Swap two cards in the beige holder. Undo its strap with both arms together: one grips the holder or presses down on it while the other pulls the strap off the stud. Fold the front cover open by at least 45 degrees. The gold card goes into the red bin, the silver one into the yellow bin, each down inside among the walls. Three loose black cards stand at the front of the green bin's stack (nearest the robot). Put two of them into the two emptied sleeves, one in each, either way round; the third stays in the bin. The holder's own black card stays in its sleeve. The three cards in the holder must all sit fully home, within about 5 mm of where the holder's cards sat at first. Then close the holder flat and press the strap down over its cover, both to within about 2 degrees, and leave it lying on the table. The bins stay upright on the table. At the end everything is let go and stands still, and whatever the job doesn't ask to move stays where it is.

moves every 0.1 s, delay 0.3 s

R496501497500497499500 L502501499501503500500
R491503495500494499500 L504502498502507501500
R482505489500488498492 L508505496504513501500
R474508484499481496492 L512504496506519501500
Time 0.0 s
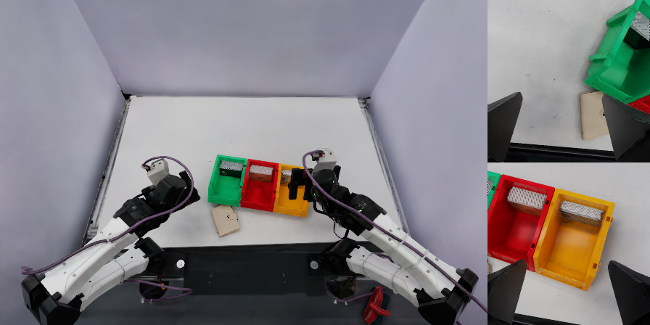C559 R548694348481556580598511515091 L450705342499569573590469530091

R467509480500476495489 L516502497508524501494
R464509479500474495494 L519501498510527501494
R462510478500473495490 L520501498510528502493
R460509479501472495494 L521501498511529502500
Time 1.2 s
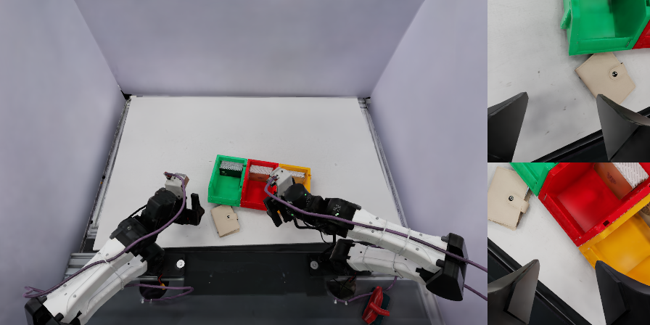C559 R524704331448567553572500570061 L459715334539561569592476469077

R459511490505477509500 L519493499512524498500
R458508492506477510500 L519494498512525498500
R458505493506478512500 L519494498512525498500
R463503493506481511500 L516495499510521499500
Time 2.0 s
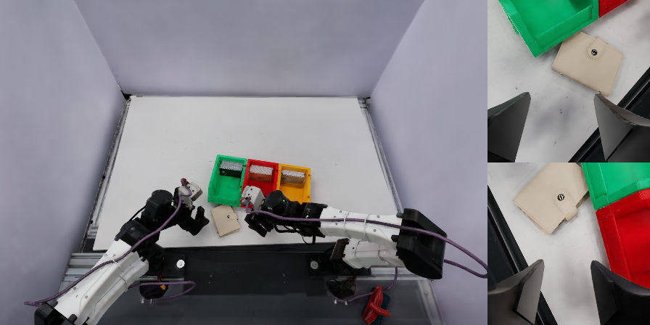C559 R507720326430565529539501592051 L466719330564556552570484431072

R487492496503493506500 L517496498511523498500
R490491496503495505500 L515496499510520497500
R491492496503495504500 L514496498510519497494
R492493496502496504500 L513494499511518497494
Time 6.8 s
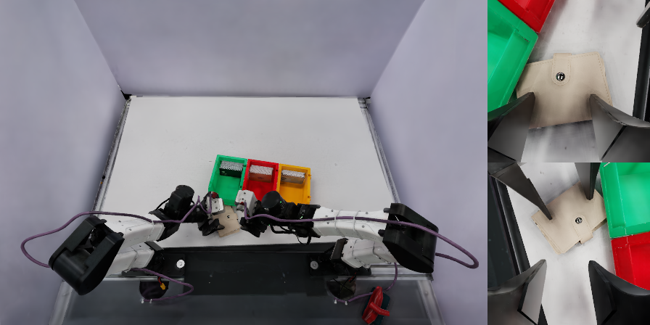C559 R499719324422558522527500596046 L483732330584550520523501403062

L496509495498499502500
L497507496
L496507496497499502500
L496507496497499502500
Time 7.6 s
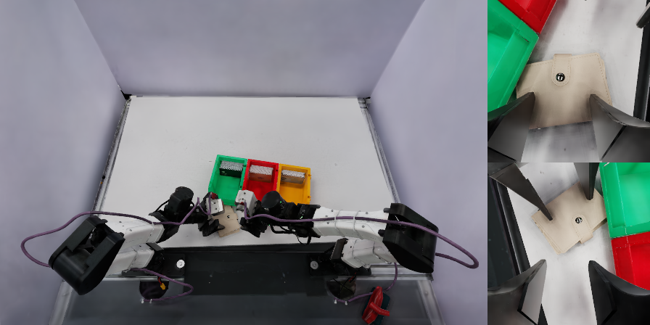C559 R499720324422558522527500596046 L483732330585549522524501403062

L498508492497510503500
L499508489497517503500
L500507485497524503500
L500507482497527503500
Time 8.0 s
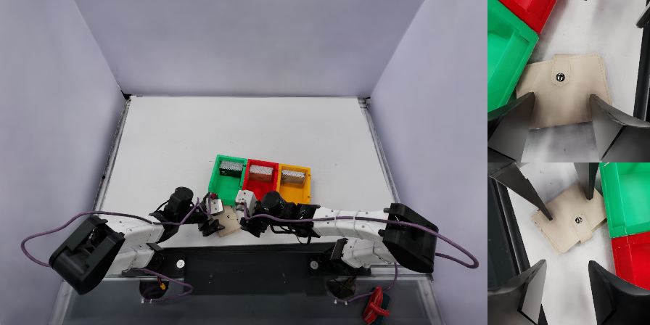C559 R499720324422558522527500596046 L483732330585548521523502403062

L499508480497529503500
L498508480497530503500
L496508481496530503500
L495509482496528504500
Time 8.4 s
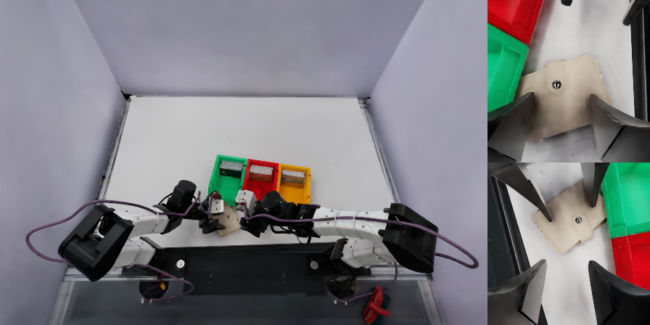C559 R499720324422558522527500596046 L485732330587548506505503400062

L493509484496526504500
L490509485496518504500
L488508485497511504500
L487508486497505504500
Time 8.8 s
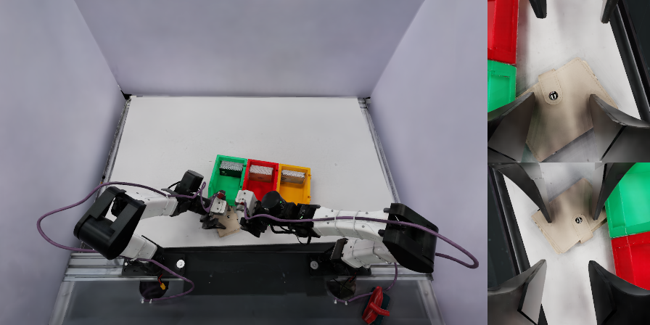C559 R499720324422558522527500596046 L487732329585548480476504403062

L487509487496502506500
L486509488495501507500
L486509489494500507500
L486509489494500507500
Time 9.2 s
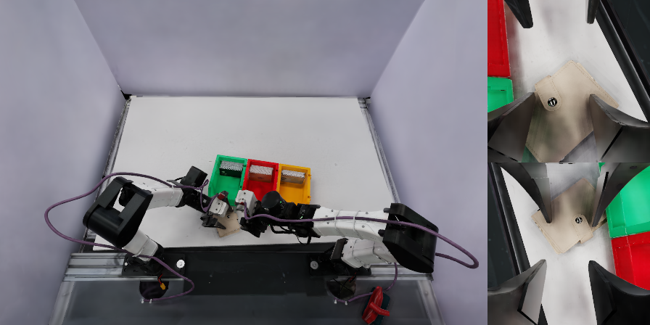C559 R499720324422558522527500596046 L488732328584547473467506406061

L486509489493499507500
L486510489493499508500
L491507493495499505500
L496503497498499503500
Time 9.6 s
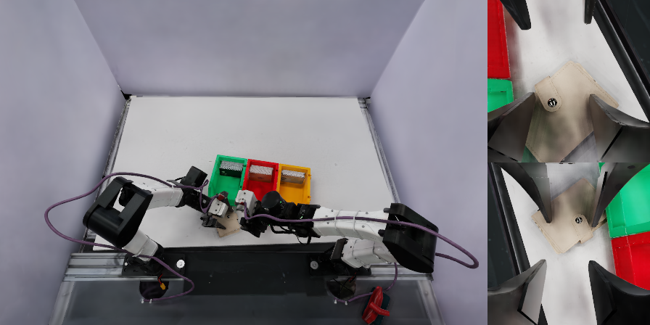C559 R499720324422558522527500596046 L488732328584546473466508406061

L498497499499499502500
L499491501500499501500
L498489502499497501500
L499487503499496501500
L500487504498489502495
L501487504497483502495
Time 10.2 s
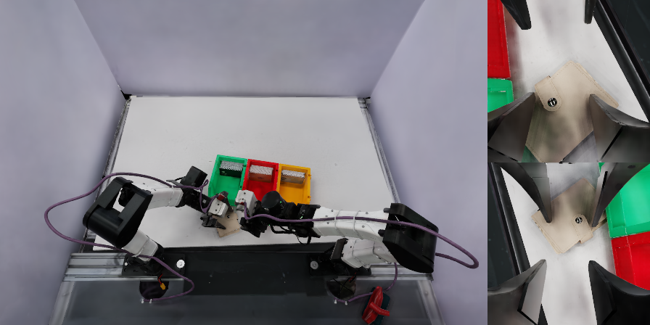C559 R499720324422558522527500596046 L488732328584547474466507406061

L502488505497477503493
L505487511498474502500
L507486516499472502494
L507487518499471501500
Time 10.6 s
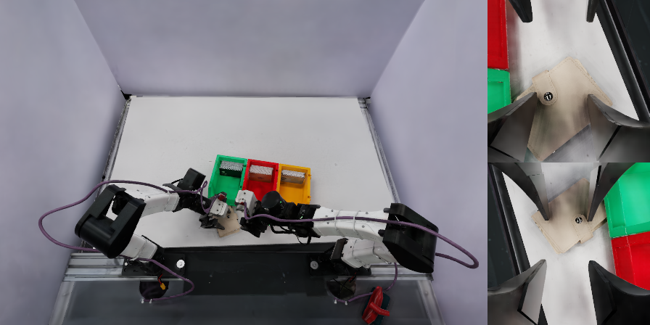C559 R499720324422558522527500596046 L486731326584552482478503403056

L506487518499470501494
L505487519499470501500
L505486519499471501495
L505486519500473500500
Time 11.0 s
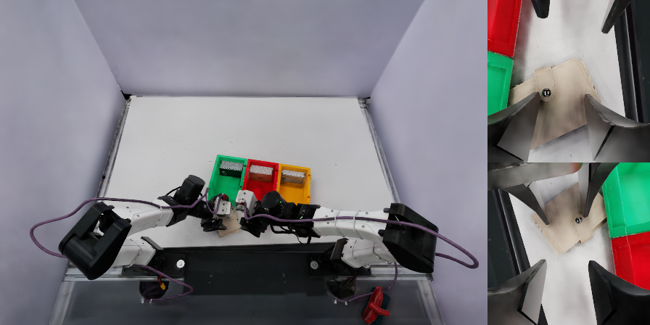C559 R499720324422558522527500596046 L487731327583556499498501400050

L504487516501480499500
L503488514502487498500
L503488512502492497500
L504488510503496496500
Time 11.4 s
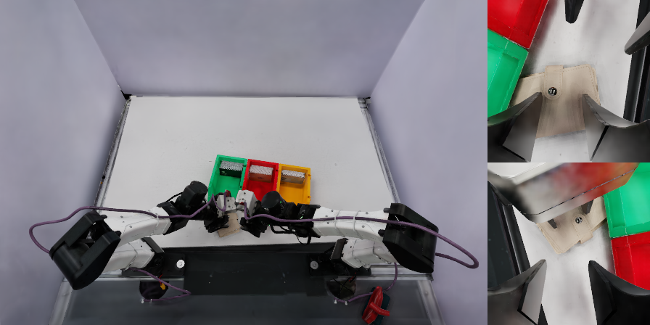C559 R499720324422558522527500596046 L487731329577561519525499403045

L506487508503498495500
L506487507503500495500
L506487507503500495500
L505489505503500496500
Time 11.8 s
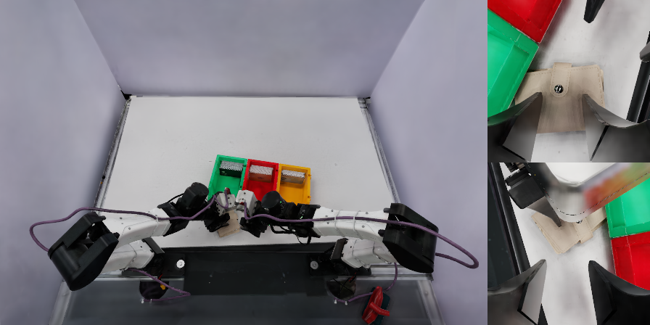C559 R499720324422558522527500596046 L487731330575562523531498405045

L505491503502501497500
L504494502
L503496501
L502497501
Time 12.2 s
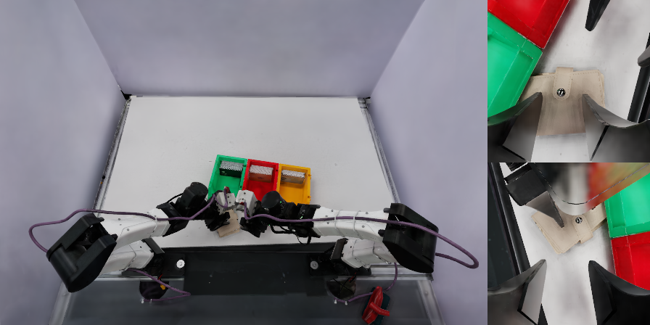C559 R499720324422558522527500596046 L488729332576559525531500405045

L502498501
L502498501
L501498502
hold
hold
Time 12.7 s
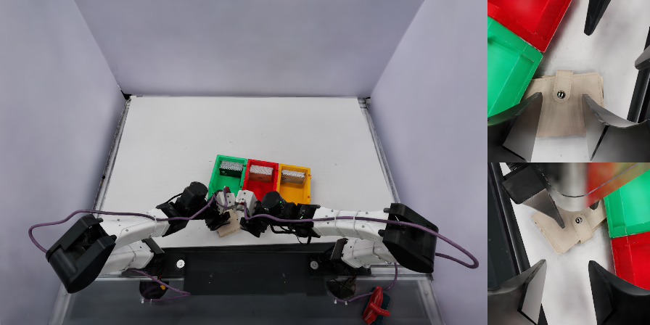C559 R499720324422558522527500596046 L488728331577559524530500405045

L499502500
L499503499
L499503499
L499502499
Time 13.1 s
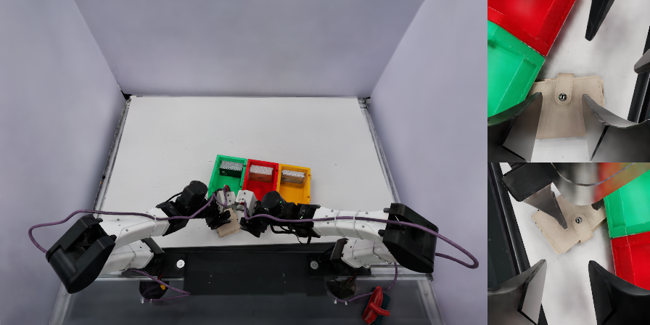C559 R499720324422558522527500596046 L489727332578558525530500405045

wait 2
L500504499
L500506499
L500509499
L500510499
L499511498
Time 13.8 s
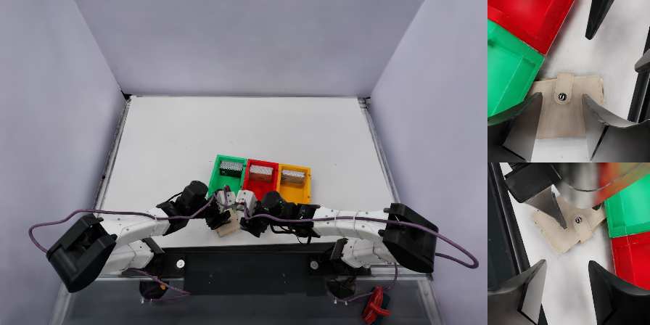C559 R499720324422558522527500596046 L489728332577559524530499405045

L498513497
L497515496
L497515496
L497512496
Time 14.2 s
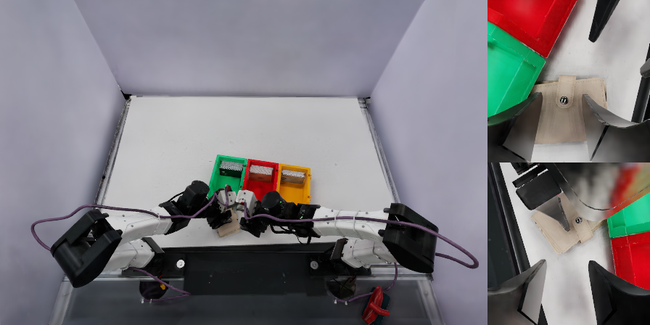C559 R499720324422558522527500596046 L489729333578558525530500405045

L498508496
L497506496500500500492
L497507495500500501492
L496508494499500501484
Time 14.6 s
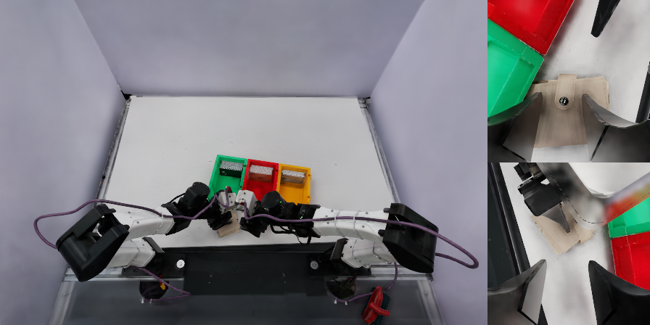C559 R499720324422558522527500596046 L490732333578558524530499405045

L496508493499500501484
L496507495499500501484
L497505497499499501484
L496505499500498502488
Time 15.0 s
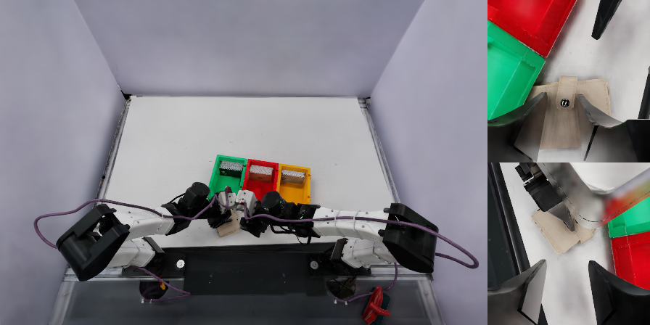C559 R499720324422558522527500596046 L490732333578557525530500405026

L496505500500498503490
L496505499499499503500
L495505499499499503500
L495505499499499503500
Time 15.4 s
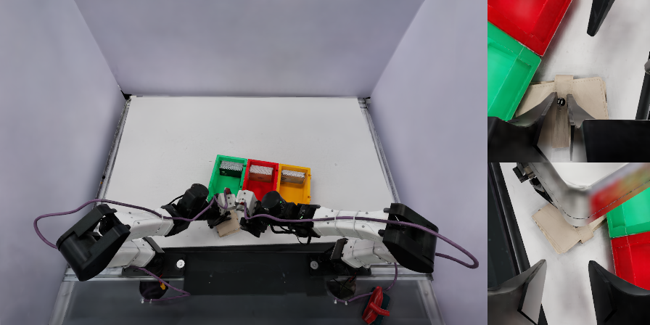C559 R499720324422558522527500596046 L490732332579556524529500404009

L495505499499499503500
L496505499499499503500
L496505499499499503500
L496505499499499503500
L496504499499499502500
L496504499499499502500
L496504499499499502500
L496504499
L496504499
L496504499499499502530
L496505499499499502530
L497505497498500502522
L498505491496502501500
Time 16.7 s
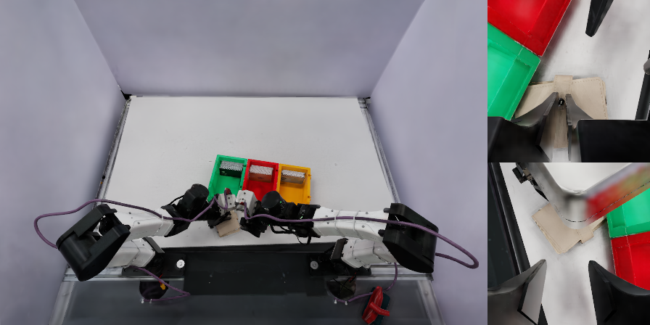C559 R499720324422558522527500596046 L490732333579556525530501405012

L499505491495503501500
L499505491496503501500
L499505492496502501500
L500504491496503501500
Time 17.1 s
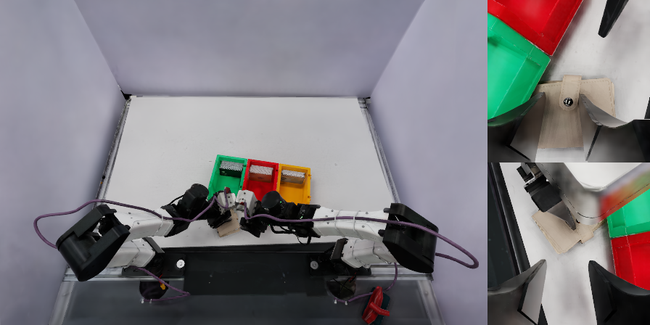C559 R499720324422558522527500596046 L489732334577557529533503406037

L499504492496502501500
L499505493496502501500
L499506493496502500500
L499507493496502500500
L500508493496502500500
L500508492497503500500
L500508492497502501500
L499508493497502501500
L499508493497502501500
L499508492497502501500
L499508493497502501500
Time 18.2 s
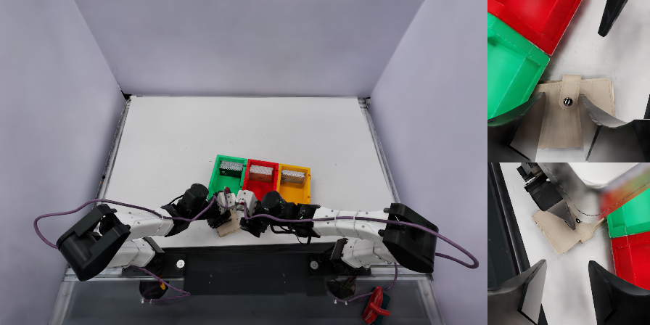C559 R499720324422558522527500596046 L489732334578556528533502406037

L499508493497502501500
L499508492497502501500
L499508493497502501500
L499508493497502501500
L499508492497502501492
L499508493497502501492
L499508493497502501484
L497508496498500502484
L497508497498500502484
L496508500499498503490
L495508500499498503492
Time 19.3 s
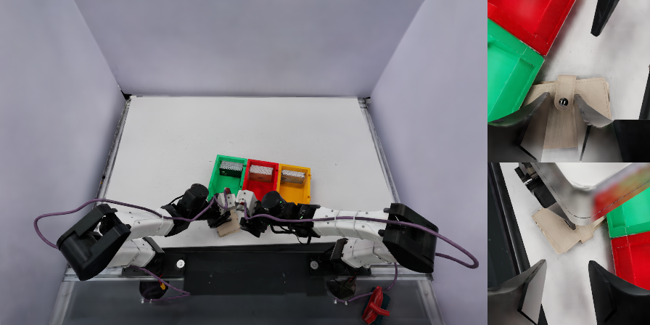C559 R499720324422558522527500596046 L490732332579556524529500404020

L495508501500498503492
L496507501500498503490
L496507501500498503490
L496508501500498503490
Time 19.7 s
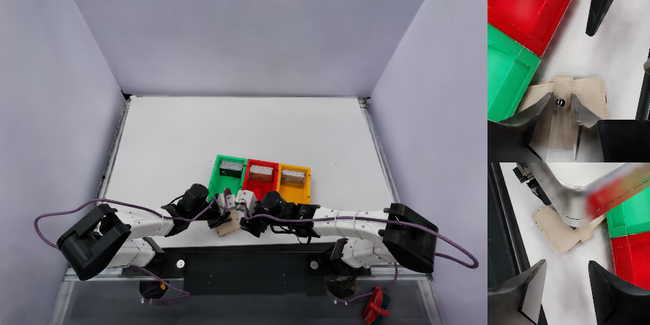C559 R499720324422558522527500596046 L490732332580556524529500404019

L495508501500497503500
L495508502500497503500
L495508502500497503500
L495508501500497503500
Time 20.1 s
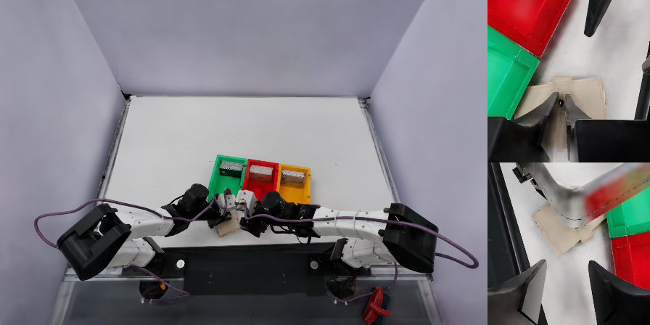C559 R499720324422558522527500596046 L490732332580556523529499404006

L495508501500497503500
L495506501500497504500
L495503502500497504500
L496500502500497503507
L497497502500497503507
L497496503500497503529
L499494502500498502524
L500494504501498501517
L499494509502496501500
L500496510503496501500
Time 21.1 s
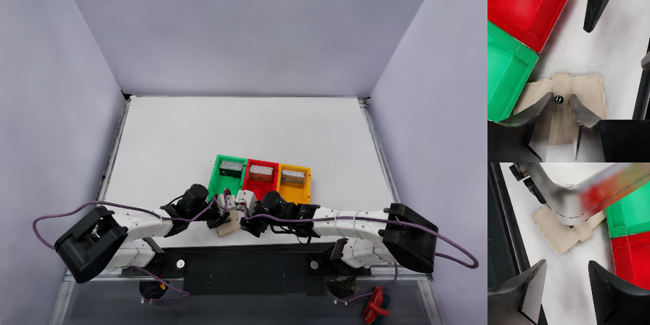C559 R499720324422558522527500596046 L490732330579558521527498404035

L500499511503496501500
L500501511503496500500
L500503510503496500500
L499506510503496501500
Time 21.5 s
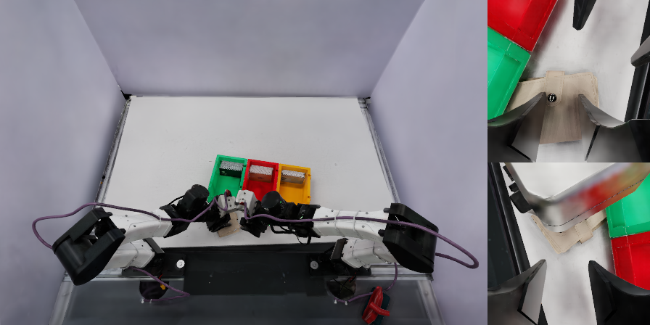C559 R499720324422558522527500596046 L489732329579558521527498404036

L499507510503496500500
L499507510503496500500
L498506508503496501500
L500500500500500500500
hold
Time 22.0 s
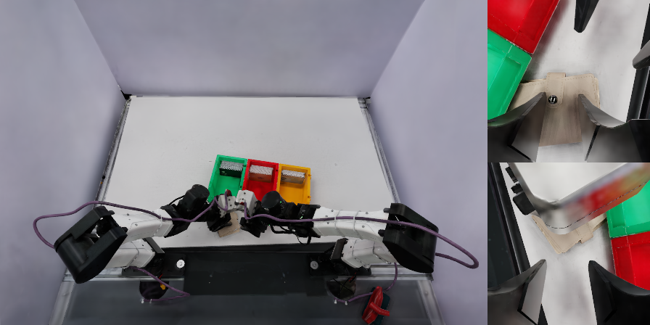C559 R499720324422558522527500596046 L490732330579557521527498404036

L500498500
hold
L500496500
L500492500
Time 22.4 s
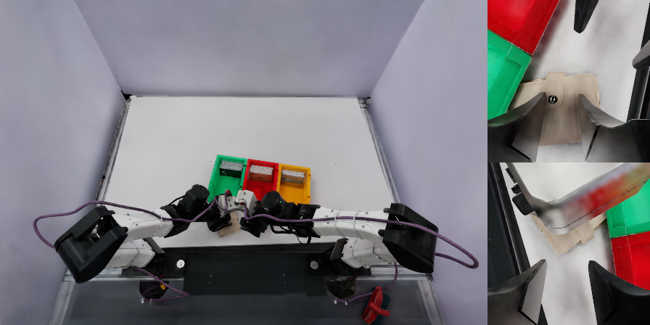C559 R499720324422558522527500596046 L490732330579557521527498404036

L500491501
L501489503501499500500
L502489507
L503489510503497499500
L504488513504496498506
L504488515505496498506
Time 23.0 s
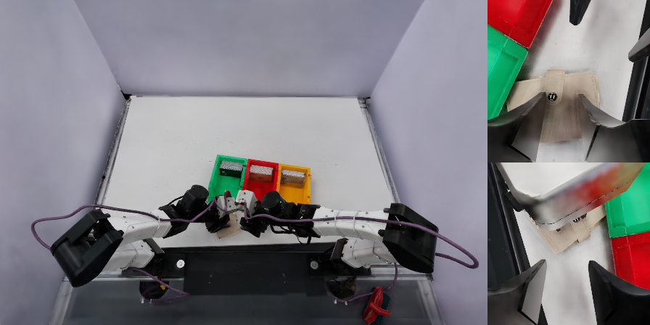C559 R499720324422558522527500596046 L488732328578560520527497404036

L504488515505496498505
L504488516506495498500
L504488517506495498500
L504488517506495498500
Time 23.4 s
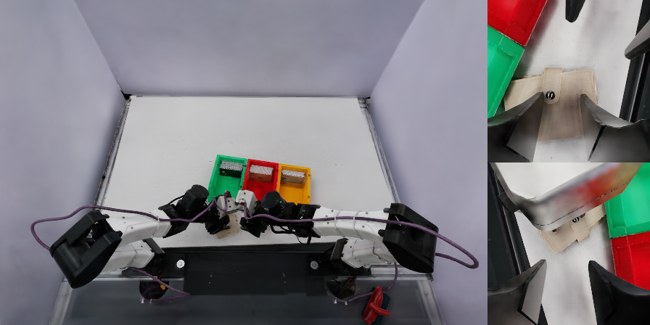C559 R499720324422558522527500596046 L488732328578560518526496403041

L504488517506495498500
L504488517506495498500
L504488516506495498500
L506487515506497497500
L508486512505498496500
L509486508504500495500
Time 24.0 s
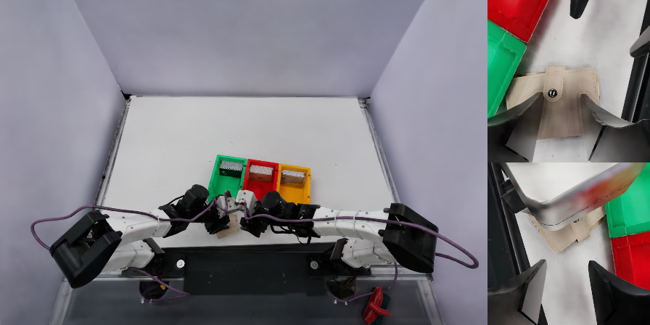C559 R499720324422558522527500596046 L487733329576562521529497404042

L508488506503501495500
L507491503502501495500
L506493502502501496500
L506494501501502496500
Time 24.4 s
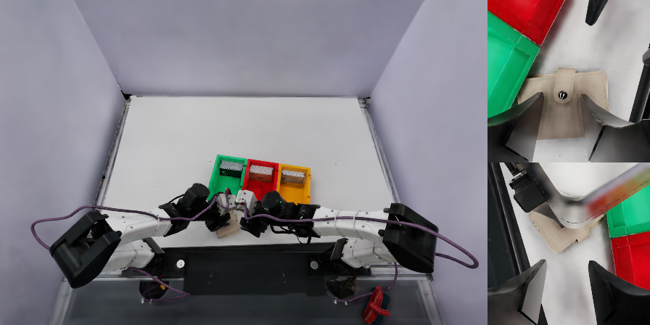C559 R499720324422558522527500596046 L488731331575562524531500405042

L504496499501502497500
L503498498
L501499498
L500501497
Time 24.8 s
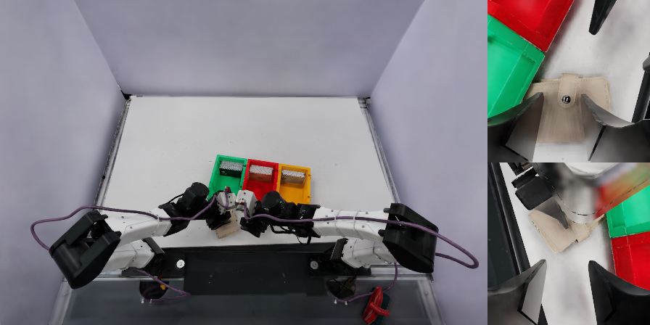C559 R499720324422558522527500596046 L489730332577559526531501405042

L499502498
L499502498
L498502498
L498502499
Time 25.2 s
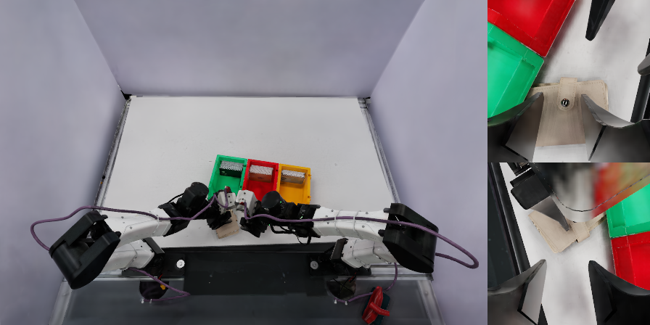C559 R499720324422558522527500596046 L489729332578557525530501405042

L498502499
L498503498
L498503499
L498503499
L498503499
L498505498
L497507497
L496509496
L496511495
L496510496
L497509497
L498509498
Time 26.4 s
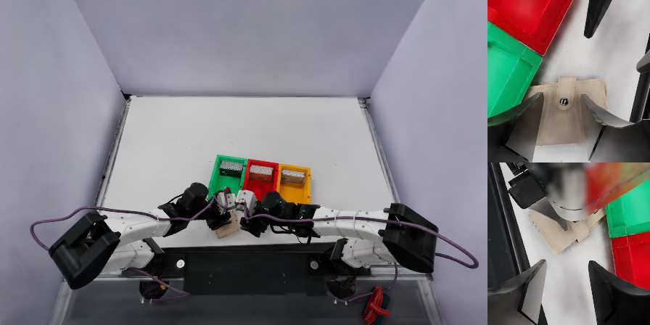C559 R499720324422558522527500596046 L489730331578558525530500405042

L498509498
L499509499
L499508499
L499508500
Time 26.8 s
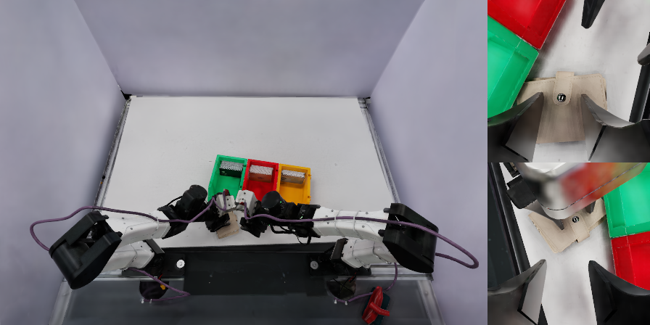C559 R499720324422558522527500596046 L488732331578558525530500405042

L499508499
L499508500
L498509499
L497509498
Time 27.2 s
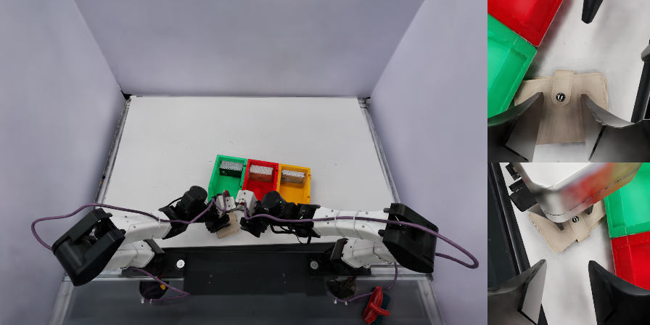C559 R499720324422558522527500596046 L488733331578558525530500405042

L496509497
L496509497498499502500
L496510497498499503500
L496510497498499503500
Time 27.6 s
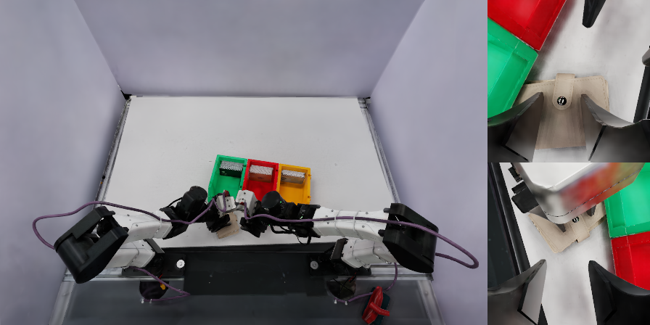C559 R499720324422558522527500596046 L489733331579556525530501405042

L495509497498499503500
L494509497498499503500
L494509496498499503500
L494509496498499504500
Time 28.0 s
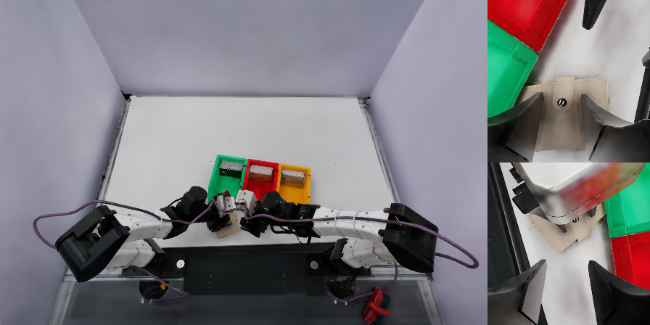C559 R499720324422558522527500596046 L489733331580555525529501404042

L494509496497499504500
L494509497497499504500
L494509497497499504492
L494509497497499504492
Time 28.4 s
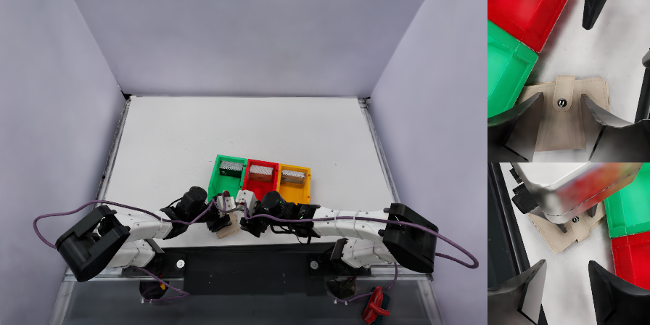C559 R499720324422558522527500596046 L489733331580555525529501404042

L494509497498499504484
L493509498498499504484
L493508499498499504484
L493508499499499504485
